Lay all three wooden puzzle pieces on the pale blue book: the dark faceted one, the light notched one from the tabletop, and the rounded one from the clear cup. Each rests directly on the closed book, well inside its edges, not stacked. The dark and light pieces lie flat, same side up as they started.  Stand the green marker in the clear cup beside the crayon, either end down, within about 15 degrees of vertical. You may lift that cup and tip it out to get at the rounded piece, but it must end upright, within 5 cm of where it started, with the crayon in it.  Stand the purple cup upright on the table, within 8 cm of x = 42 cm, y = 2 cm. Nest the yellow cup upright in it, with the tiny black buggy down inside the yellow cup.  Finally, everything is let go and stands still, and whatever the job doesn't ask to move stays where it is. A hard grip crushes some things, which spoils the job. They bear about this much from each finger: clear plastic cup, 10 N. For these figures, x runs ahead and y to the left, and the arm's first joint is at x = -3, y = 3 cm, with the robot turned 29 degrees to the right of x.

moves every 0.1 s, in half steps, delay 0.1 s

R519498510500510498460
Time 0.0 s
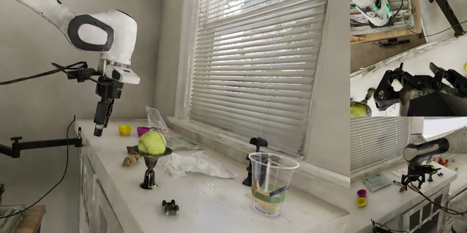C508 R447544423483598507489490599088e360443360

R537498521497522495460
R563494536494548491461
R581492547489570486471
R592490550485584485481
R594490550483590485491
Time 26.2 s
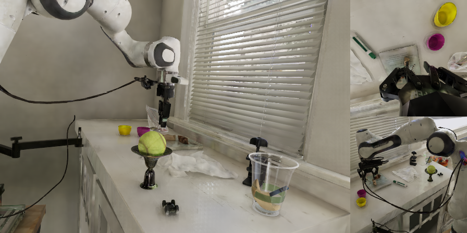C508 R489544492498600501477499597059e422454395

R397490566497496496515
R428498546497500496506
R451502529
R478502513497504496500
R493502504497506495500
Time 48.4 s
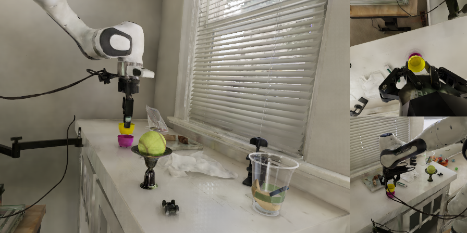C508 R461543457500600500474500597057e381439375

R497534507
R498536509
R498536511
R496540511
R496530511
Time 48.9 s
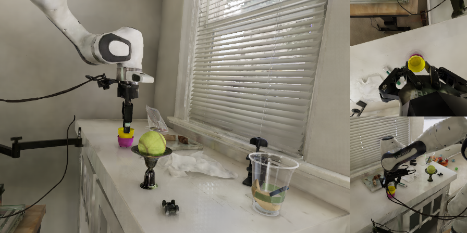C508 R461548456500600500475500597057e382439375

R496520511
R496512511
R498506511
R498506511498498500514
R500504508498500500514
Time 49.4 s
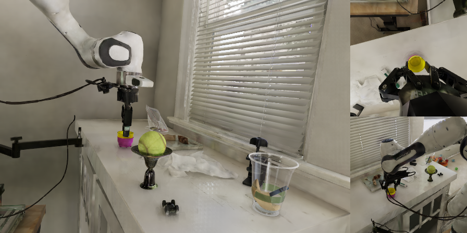C508 R460551457500600501474499597057e383439376

R503502505498500500514
R505498503498500500509
R505496503
R504496501
hold
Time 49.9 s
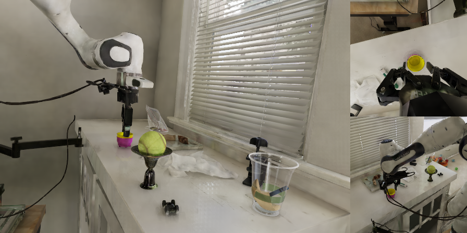C508 R461551458500600500473500596072e384439376

hold
R497500496
R497500496
R497498496
R497498496
R497498496
hold
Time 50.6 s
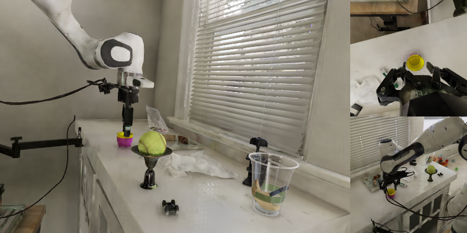C508 R461551458499600500474500596072e385439377

hold
hold
hold
R503472493
R504446489
R520416451502492498476
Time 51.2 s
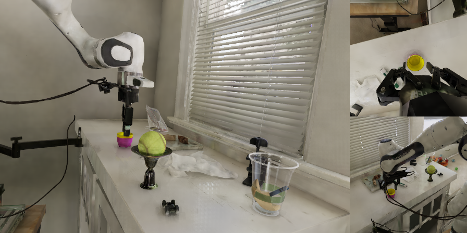C508 R461550458499600499474501596072e384439376

R535394411502482498476
R546386376504464497479
R550386359504452499489
R551394353504442499500
R551402353504434499500
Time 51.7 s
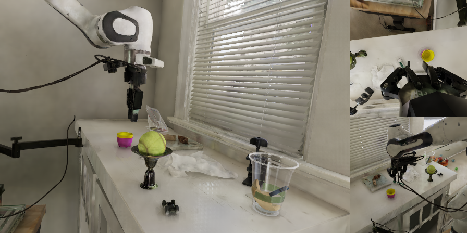C508 R469532440499600498460501591047e376439370

R555412350504428499500
R557418349502424500500
R560428347502420500500
R562434346502418500500
R566448345502416500500
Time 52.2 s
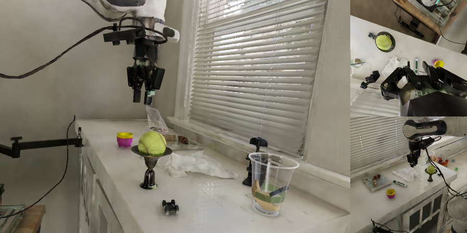C508 R480515411499600499425500566047e371440362

R568460343502416500500
R570484343502418500500
R572504342502418500500
R572542352502420500500
R573572360500422500500
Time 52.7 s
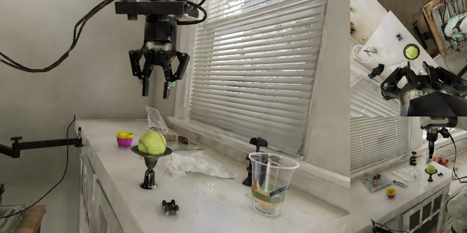C508 R491510379500600499403500523047e374440358

R571608381502430498500
R567632400502436498500
R552642428501448496500
R540638447501460496500
R530612467501470494500
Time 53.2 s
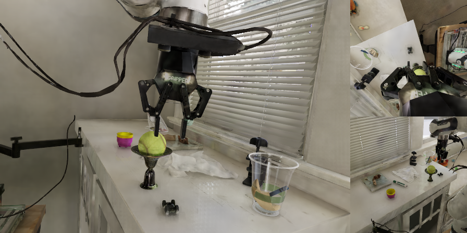C508 R501529357497600499401497486047e385439358

R522584479503476493500
R516550490502484491500
R512524498504488491500
R510510500506492491500
R508504500506494491500
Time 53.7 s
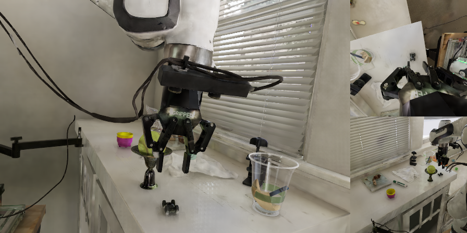C508 R503542353496600497403496476047e391439360

R508504500506494491500
R507504503506494491500
R503504504505496493500
R499504506505498495500
R497500507
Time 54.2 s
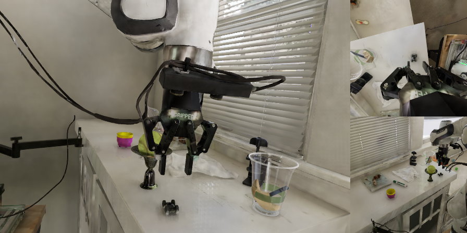C508 R505542352499600498403499474047e391439359

R497498507
R497496505
R499498504
hold
hold
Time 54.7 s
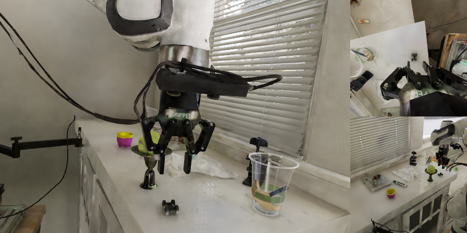C508 R504542353501600500404501474047e390439359

hold
hold
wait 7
R502524498500504502500
R499544496500508502500
R499566496500508500500
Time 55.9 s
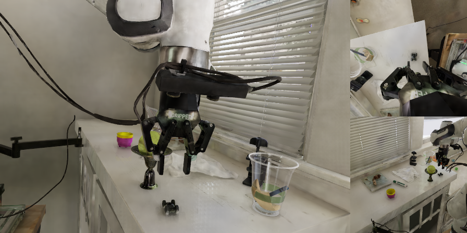C508 R504543353500600500403500474047e390439359

R499578496498508500500
R499570496
R502556498
R502540498
R504530497
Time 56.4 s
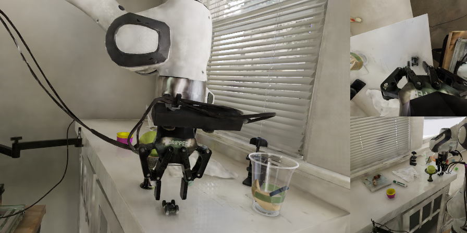C508 R504556353499600499403499477047e395440361

R502518498
R502508498
hold
hold
hold
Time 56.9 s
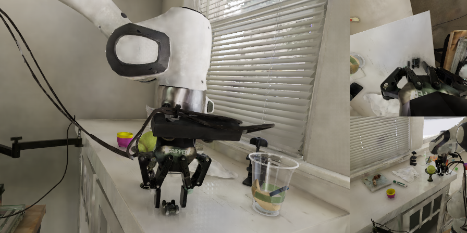C508 R504559353499600499403499477047e398440362

R502498498502500498460
R500498498502500498460
R500500498502500500460
R498500500500500500465
R498498502500498500475
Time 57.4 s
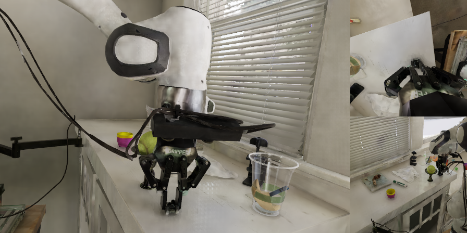C508 R504559353500600499402500478024e397440362

R498498502500498500476
R498498502500498500476
R498498502500498500476
hold
hold
hold
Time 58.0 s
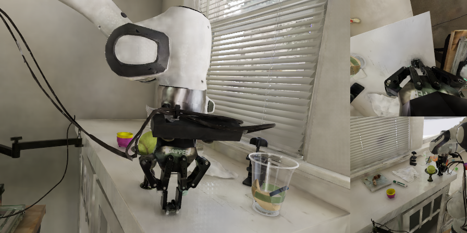C508 R504559353500600500402500478024e397440361

hold
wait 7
R500472500
R500442500
R495390507
R491346516
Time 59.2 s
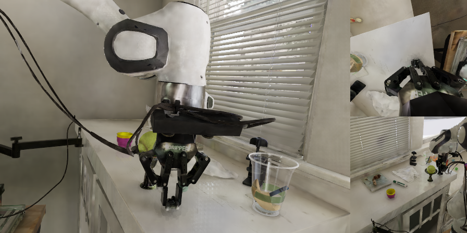C508 R504555353501600500403501477024e395440361

R483318536
R476310554
R466324583
R457342601496506503490
R448378625495506503490
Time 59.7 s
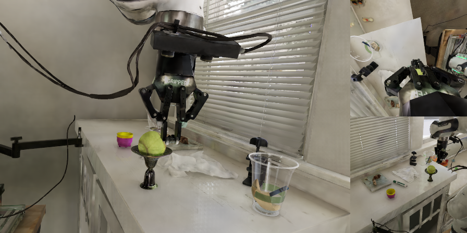C508 R499522364502600502403502475024e380439357

R441408641495506503490
R436448656495506505490
R432474665495506505490
R429504670497506505490
R427526672499506504490
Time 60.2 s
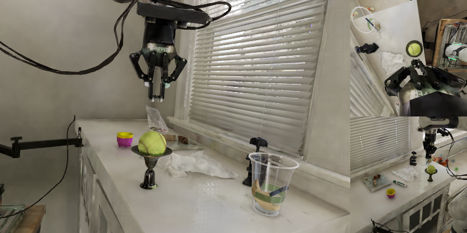C508 R489510389502600500403502475024e373440356

R425546669499506506490
R428556666501508504490
R434568665500508502490
R440576664502508500490
R442584663500508502490
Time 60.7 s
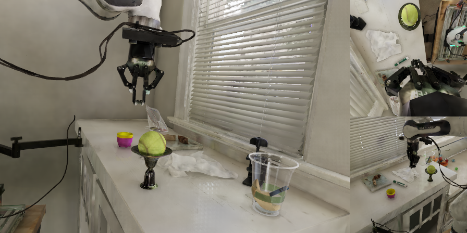C508 R473518423501600499403501474024e373440359

R444590665500508502490
R448592656500508502490
R453590649501506504490
R464582624501506504490
R472574602503508504490
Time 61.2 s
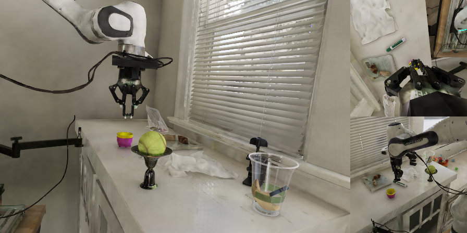C508 R463532447502600499403501474024e378439365

R488564570503508504490
R495560546503508504490
R500542529503508504490
R500528520503506504490
R498516519503506504490
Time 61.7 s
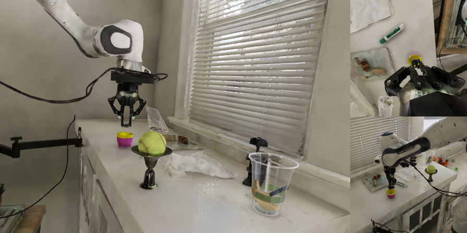C508 R461542456501600499403501475024e383439371

R497510517503506504490
R497508517503506504490
R497508517502506502490
R499508515
R500508512
